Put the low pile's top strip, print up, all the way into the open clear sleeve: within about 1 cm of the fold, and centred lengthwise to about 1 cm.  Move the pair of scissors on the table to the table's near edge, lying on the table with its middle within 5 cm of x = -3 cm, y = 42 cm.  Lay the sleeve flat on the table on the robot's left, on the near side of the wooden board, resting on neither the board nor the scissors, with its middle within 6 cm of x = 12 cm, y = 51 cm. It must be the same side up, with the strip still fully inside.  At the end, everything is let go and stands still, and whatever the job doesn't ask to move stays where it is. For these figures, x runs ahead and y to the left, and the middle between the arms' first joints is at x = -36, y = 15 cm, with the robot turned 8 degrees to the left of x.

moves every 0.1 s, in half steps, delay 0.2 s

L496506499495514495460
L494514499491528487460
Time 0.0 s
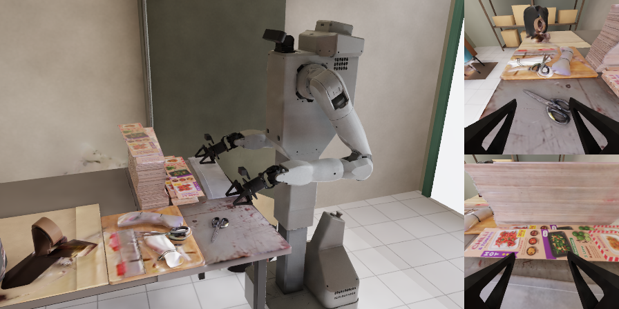C520 R455687750413538469466500594089e607673799 L498687634413538469467503594089e645673691

L495516488486534484470
L494518482484532483490
L495518486486532482500
L495518488486532482500
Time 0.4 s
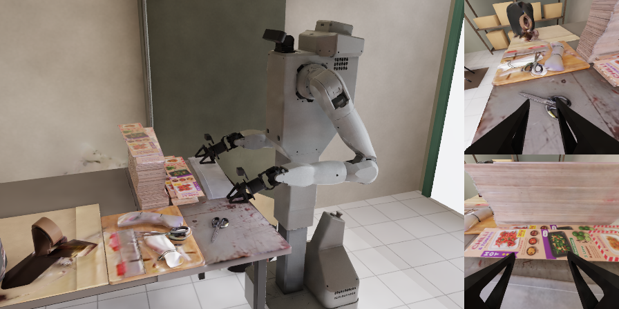C520 R455687750413538469466500594089e607673799 L496689635411544485489511599044e647672677

L492516490486532484500
L493518488487532484500
L495518486487534484500
L494518484486532484500
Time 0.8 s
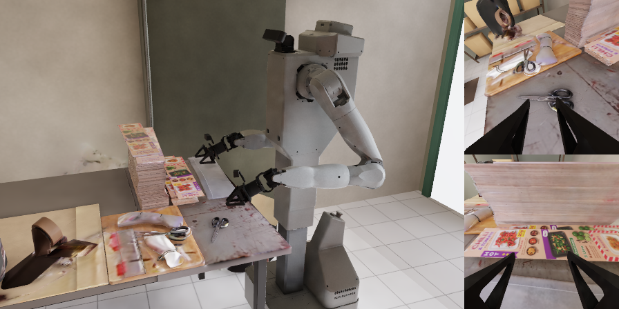C520 R455687750413538469466500594089e607673799 L494692635415552501513520597044e646669656

L494516484486532484500
L491514487486534484500
L492514483485532486500
L490512481485532486500
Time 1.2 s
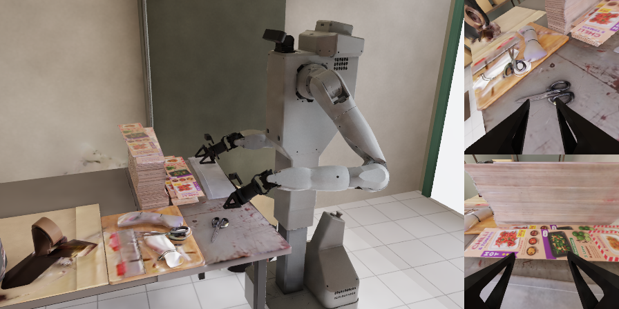C520 R455687750413538469466500594089e607673799 L493696634424562516539525589044e642663636

L492512483485532486500
L490512483485532486500
L489510479487532486500
L489508479487532486500
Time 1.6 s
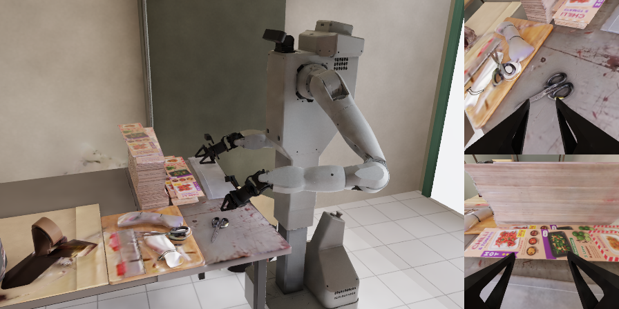C520 R455687750413538469466500594089e607673799 L491699634437573528564527572044e634656619

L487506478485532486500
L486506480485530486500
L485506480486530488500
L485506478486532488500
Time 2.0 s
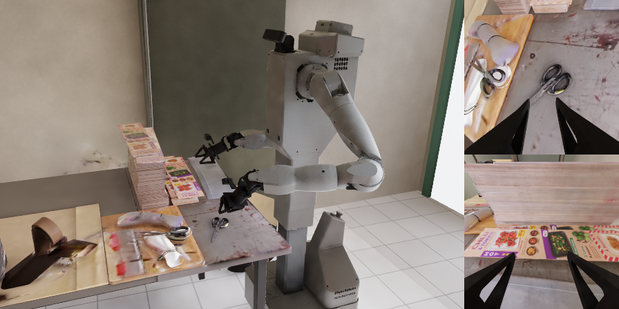C520 R455687750413538469466500594089e607673799 L490702633452581534580525555044e625651609

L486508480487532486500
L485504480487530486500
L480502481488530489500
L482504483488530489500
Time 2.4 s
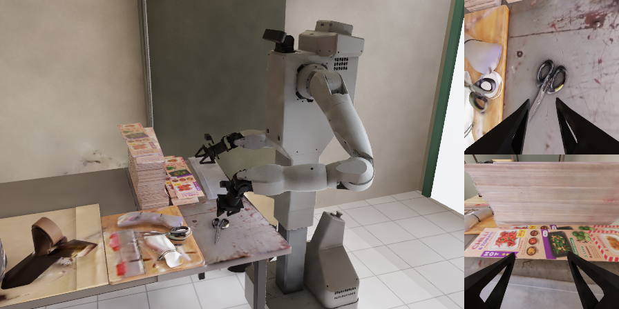C520 R455687750413538469466500594089e607673799 L489705632469588536593519532044e614648603

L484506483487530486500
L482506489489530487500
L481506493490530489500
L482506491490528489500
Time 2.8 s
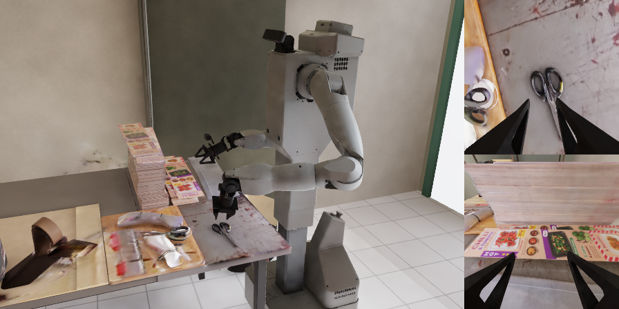C520 R455687750413538469466500594089e607673799 L488707629487594533599511508044e603647601

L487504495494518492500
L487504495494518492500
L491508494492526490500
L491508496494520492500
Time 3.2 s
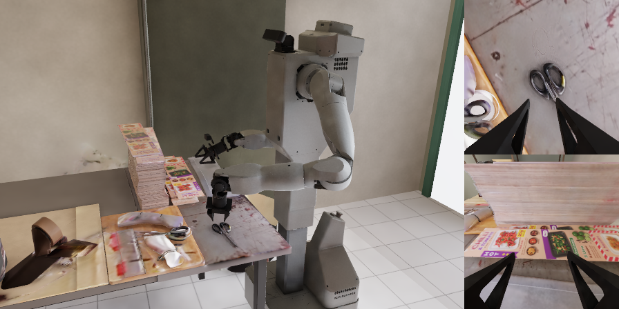C520 R455687750413538469466500594089e607673799 L486709627501596527599503487044e594647601

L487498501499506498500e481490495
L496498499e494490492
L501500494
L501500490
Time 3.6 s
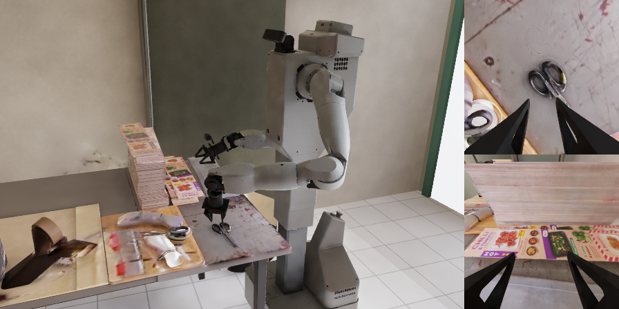C520 R455687750413538469466500594089e607673799 L485710629505597525598500480044e590646601

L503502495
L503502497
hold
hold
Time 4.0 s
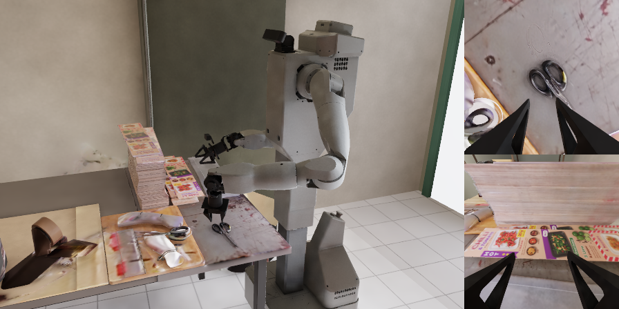C520 R455687750413538469466500594089e607673799 L484709628504597525598500481044e589646601

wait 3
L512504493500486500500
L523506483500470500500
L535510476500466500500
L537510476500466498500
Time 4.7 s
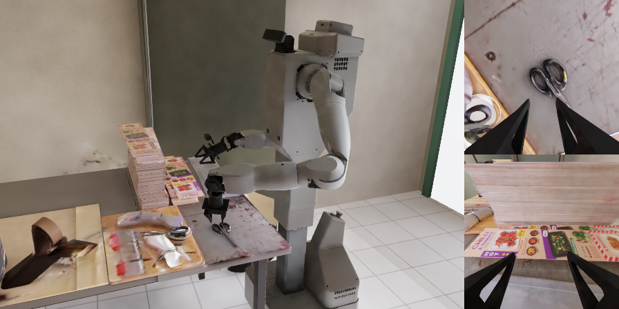C520 R455687750413538469466500594089e607673799 L486710626501597525600501492044e592645600

L536510480500466498500
L534510482500468500500
L535510482500468500500
L535510482500466498500
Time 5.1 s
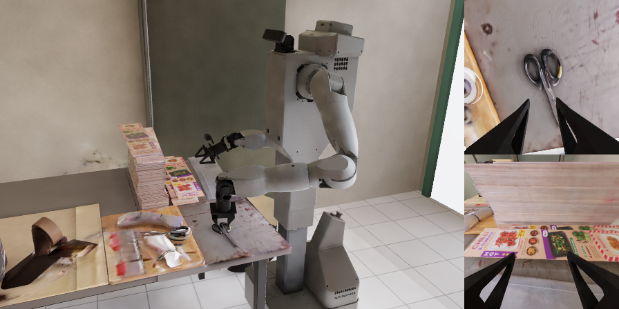C520 R455687750413538469466500594089e607673799 L491711620495597525598501518044e602644599

L533514486500468498500
L528516488500472500500
L519524497500484498500
L514528503
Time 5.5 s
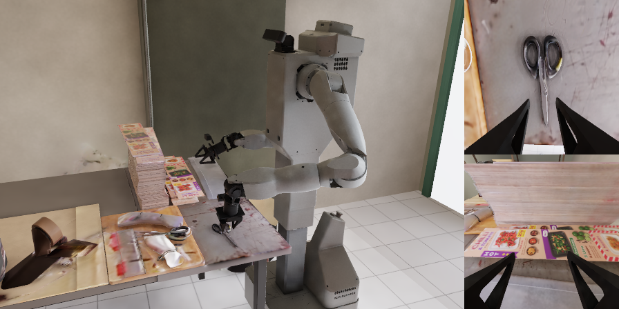C520 R455687750413538469466500594089e607673799 L497713616489597523591501541044e609643598

L503524505
L499520504
L497516505
L496518507
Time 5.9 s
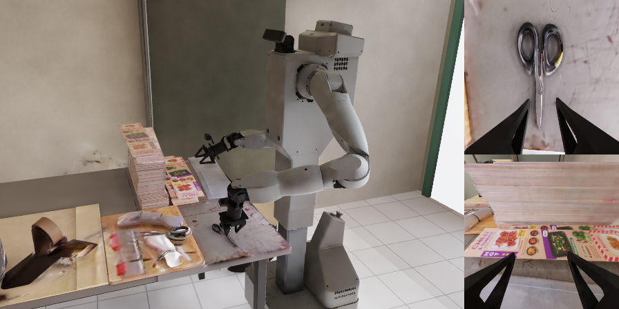C520 R455687750413538469466500594089e607673799 L499717615489597523590500543044e611644599

L498518508
L496516507
L497510505
L499506506
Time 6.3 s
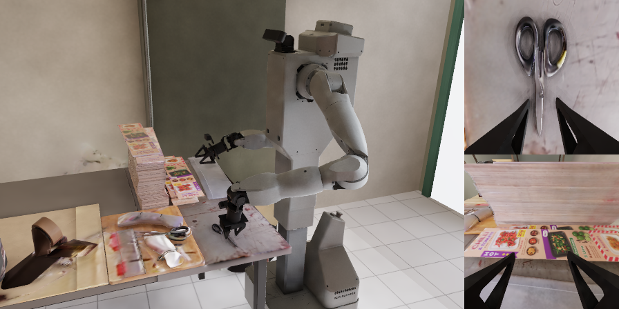C520 R455687750413538469466500594089e607673799 L498721615489597523590500543044e611645600

L499502506
L497502505
L497502505
L497502505
L499500506
hold
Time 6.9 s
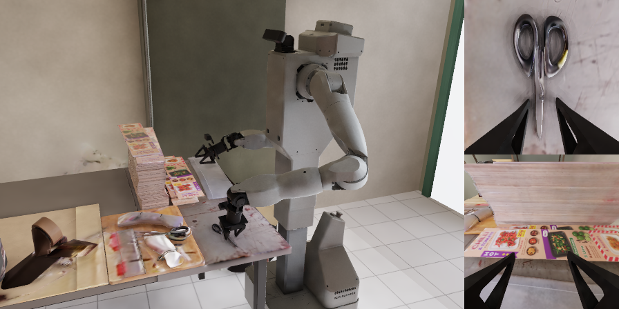C520 R455687750413538469466500594089e607673799 L498721616489597523590500543044e611645600

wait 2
L500500500500502502494
L500500500500502502494
L502500500500500500488
L500500498500500500488
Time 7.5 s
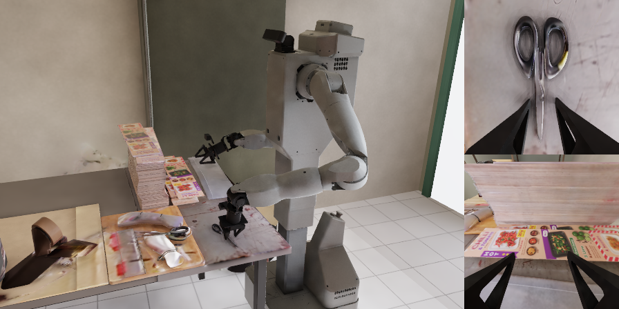C520 R455687750413538469466500594089e607673799 L498721616489597523591501542039e610646601

L500500500500500500488
L500500500500500500488
L500500498500500500488
L500500498500500500489
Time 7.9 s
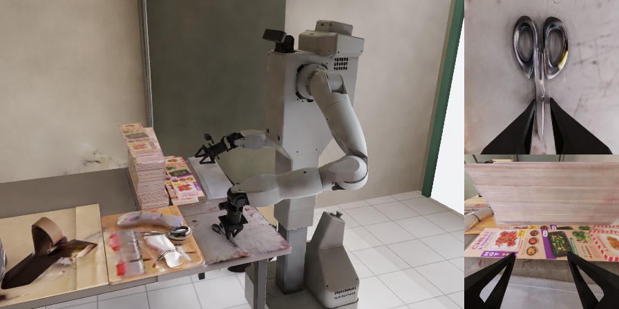C520 R455687750413538469466500594089e607673799 L498721616489597523591501542019e611646601

L500500500500500500490
L500500500500500500491
L500500500500500500494
L500500500500500500494
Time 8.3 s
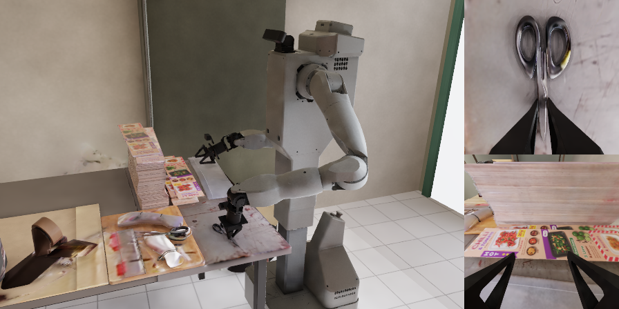C520 R455687750413538469466500594089e607673799 L498721616489597523591501542016e611646601

L500500500500500500504
hold
hold
hold
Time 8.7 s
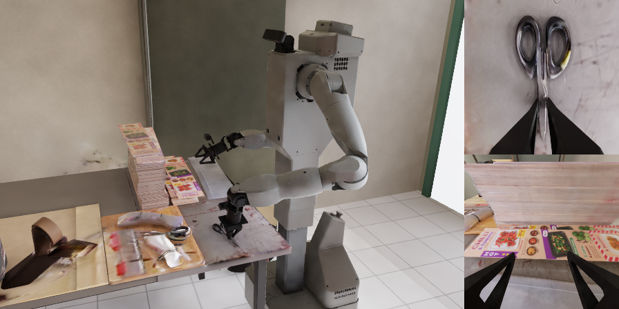C520 R455687750413538469466500594089e607673799 L498721616489597523591501542016e611645600

L500484500
L500470500
L498460500
L497456495
L499472496
L499486498
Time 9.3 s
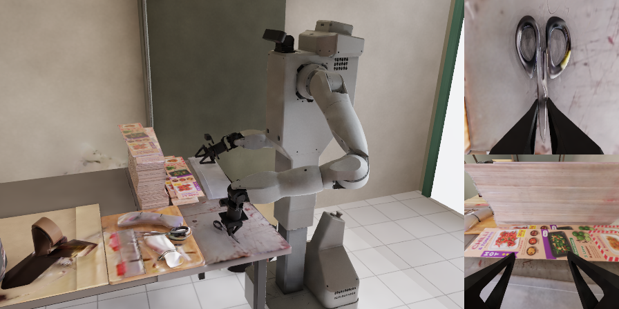C520 R455687750413538469466500594089e607673799 L499716616489597523591500542016e611644599

L499496498
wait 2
L519498521500510500500
L540498545500522500500
L540500545500524500500
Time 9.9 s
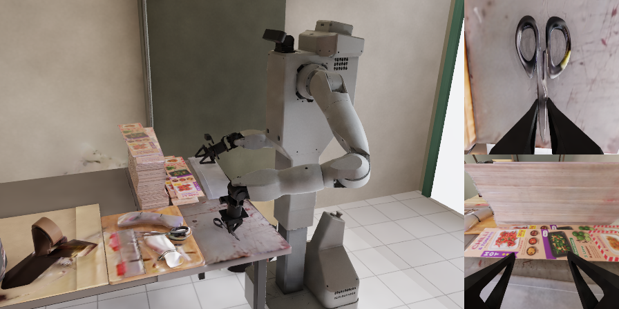C520 R455687750413538469466500594089e607673799 L499714617489597523591501541016e613642598

L548508547500524498500
L547502549500524500500
L541498543500522500500
L541500543500522500500
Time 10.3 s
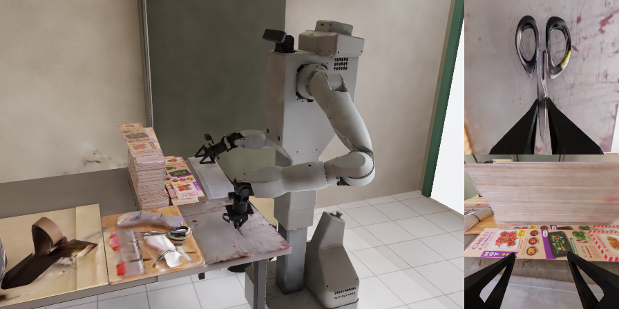C520 R455687750413538469466500594089e607673799 L508714627493597525597500525016e616640597

L545502549500526500500
L542502546500524500500
L539504543500522500500
L536502538500520500500
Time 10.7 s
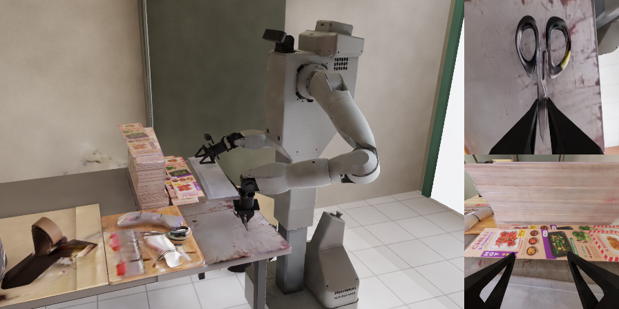C520 R455687750413538469466500594089e607673799 L516714637498596526600500509016e620637596

L532500537500520500500
L526502527500516500500
L516512517500508500500
L510518509
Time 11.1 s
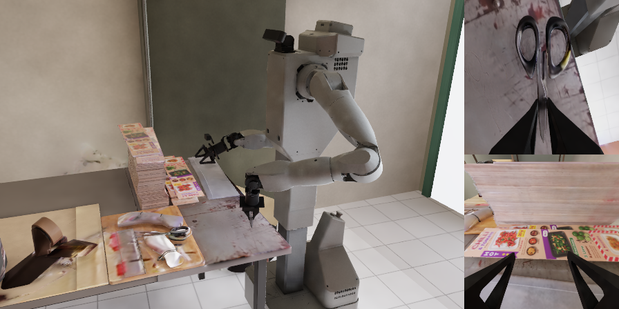C520 R455687750413538469466500594089e607673799 L522715644501597526600500496016e622636595

L507520506500504500500
L505518505
L499518504
L497518503
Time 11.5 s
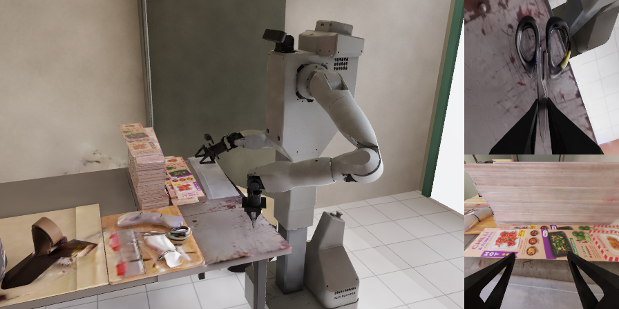C520 R455687750413538469466500594089e607673799 L524717644502597526600500494016e622637596

L499520504
L499518504
L500512502
L500506502
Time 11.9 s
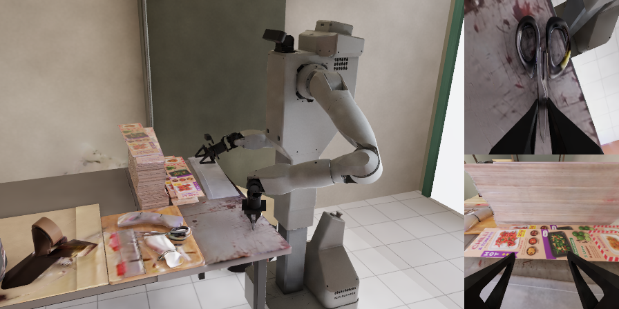C520 R455687750413538469466500594089e607673799 L524720644502597526600500494016e622638597

L499504504
L499504504
hold
hold
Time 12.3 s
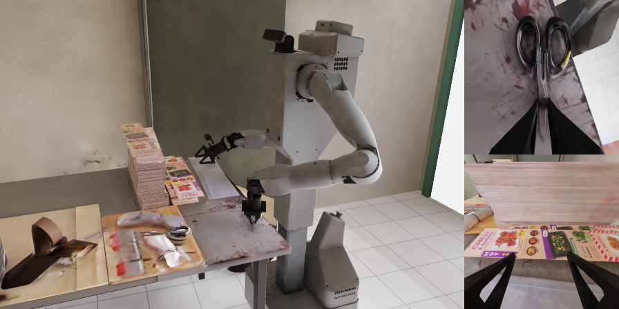C520 R455687750413538469466500594089e607673799 L523721645502597526600500494016e622638597

hold
hold
L500500500500500500540
L500500500500500500540
L500500500500500500540
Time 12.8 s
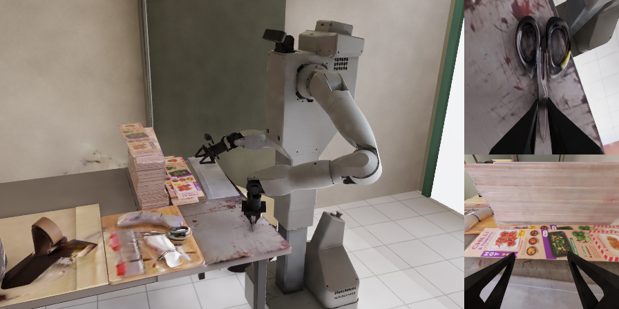C520 R455687750413538469466500594089e607673799 L523721645502597526600500494027e622639597

L500500500500500500532
L500500500500500500520
L500500500500500500508
hold
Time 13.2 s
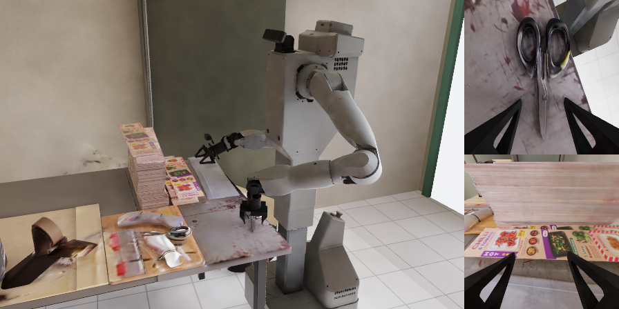C520 R455687750413538469466500594089e607673799 L523721645502597526600500494078e622639597

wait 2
L500476500
L500454500
L486448513505492503500
L474456522511484507500
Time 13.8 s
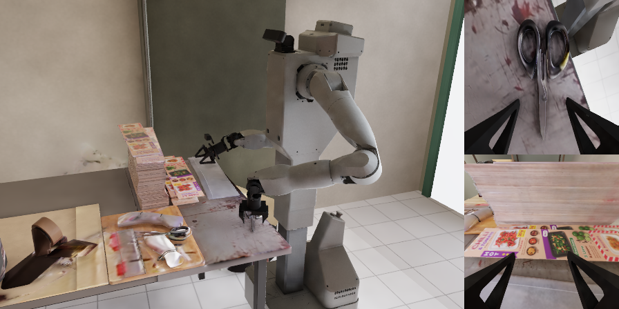C520 R455687750413538469466500594089e607673799 L524718646502596527600500493078e622638597

L464470543519478507500
L460480560523476506500
L474490547516484504500
L472492545517484506500
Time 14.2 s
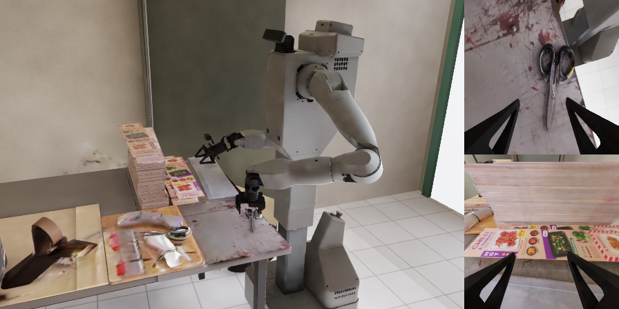C520 R455687750413538469466500594089e607673799 L516710652493593537600505508078e622639598

L462486546521478507500
L470488536516484504500
L472490545517484504500
L463488548521476505500
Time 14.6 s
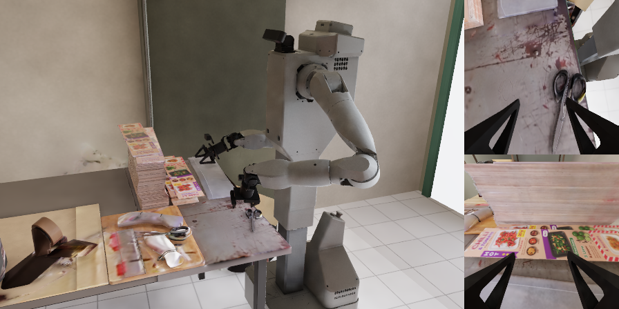C520 R455687750413538469466500594089e607673799 L510708661483587546598508520078e622646603

L472490536516482504500
L472492545517484504500
L463486548521478505500
L470488538516482504500
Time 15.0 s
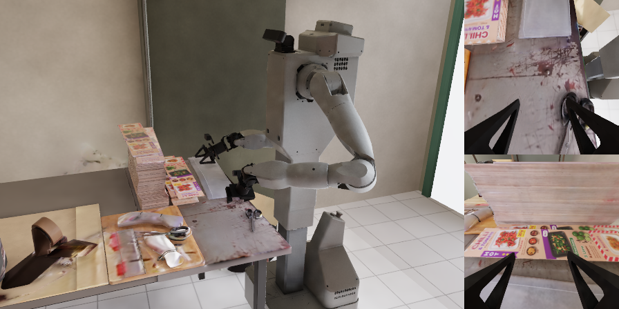C520 R455687750413538469466500594089e607673799 L504706669474580554594508533078e622653610

L472490546517484504500
L463488548521478507500
L472488538517482504500
L477490542518484502500
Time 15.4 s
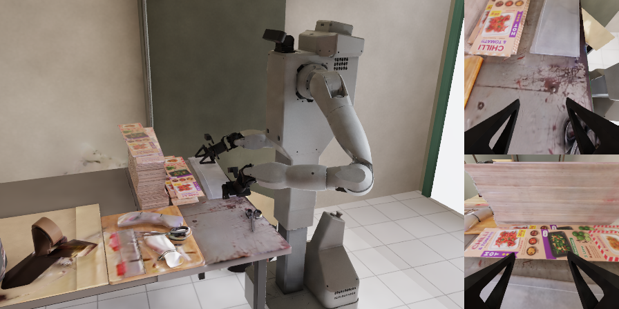C520 R455687750413538469466500594089e607673799 L496702676461571558588509548078e622659618

L474490537516484504500
L468488535515482506500
L483494527512490503500
L489498520510492501500
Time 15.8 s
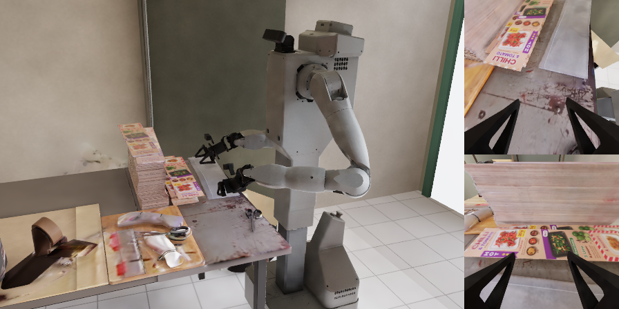C520 R455687750413538469466500594089e607673799 L490700684452563561582506557078e623666627

L484496513508492502500
L484494514508490502500
L487494517508492502500
L492496515506494500500
